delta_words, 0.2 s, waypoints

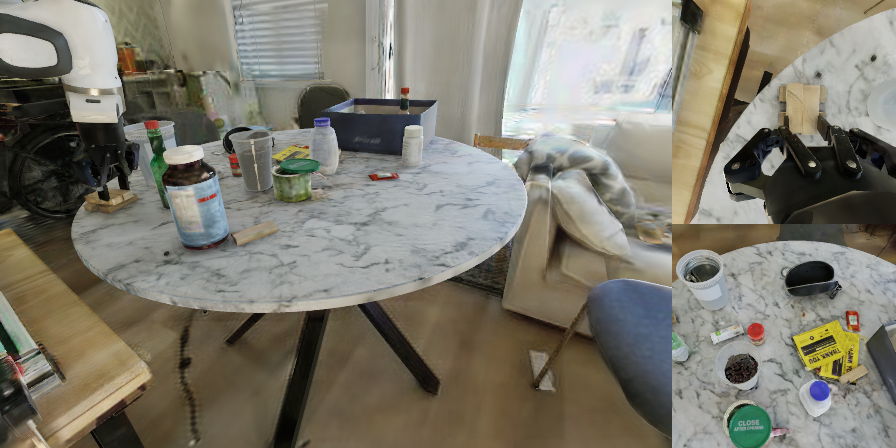R -483 248 651, -22 97 6, 30 1 95, 48. Camera 284, -2 47 88, 100 4 0

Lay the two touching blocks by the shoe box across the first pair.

R down 1 tipaway 0 close 15
